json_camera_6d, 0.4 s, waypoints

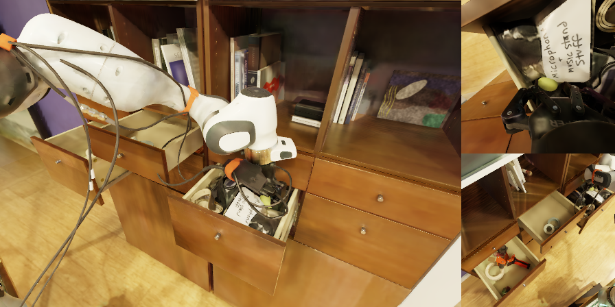R 106 140 691, 15 80 58, -70 -33 64, 64. Camera 320, 2 -85 -53
{"arm": {"position": [0.106, 0.140, 0.691], "rotation": [-0.700, 0.497, -0.514, -0.699, -0.328, 0.635], "gripper": 0.064}}

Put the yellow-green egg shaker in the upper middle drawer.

{"arm": {"position": [0.115, 0.144, 0.696], "rotation": [-0.696, 0.513, -0.503, -0.699, -0.320, 0.640], "gripper": 0.064}}
